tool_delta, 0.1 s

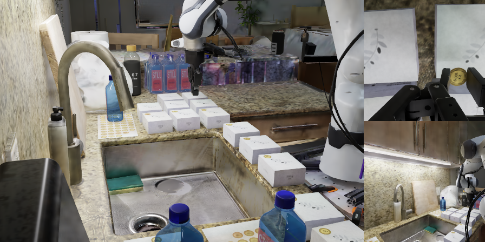R 50 375 1467, 2 100 1, 20 0 -98, 18. Camera 459, 0 32 95, 100 0 0

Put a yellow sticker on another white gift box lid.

R503497515499498498490
